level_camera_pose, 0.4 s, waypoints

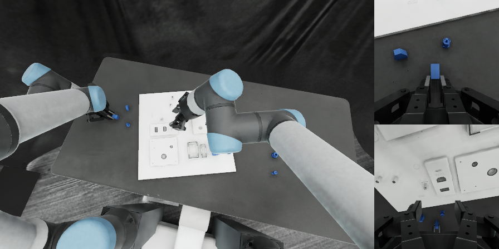R -45 621 278, -49 87 9, -18 0 -98, 46. L -329 724 334, 49 87 -8, -17 0 -99, 11. Camera 758, 0 93 37, 100 0 0
R489655320451587509482500402046 L418681334549587492483500401011

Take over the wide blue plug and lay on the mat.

L418683333549587491483500401000
